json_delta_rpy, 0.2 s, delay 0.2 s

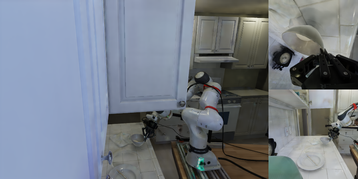R 358 -148 75, 45 61 -66, -89 22 -40, 5. Camera 411 880 770, 3 -97 -25, -100 -3 0

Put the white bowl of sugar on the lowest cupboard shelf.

{"arm": {"position": {"x": 5.4, "y": 16.9, "z": 41.1}, "rotation": {"roll": -0.3, "pitch": 0.0, "yaw": 0.5}, "grip": 0.00}}
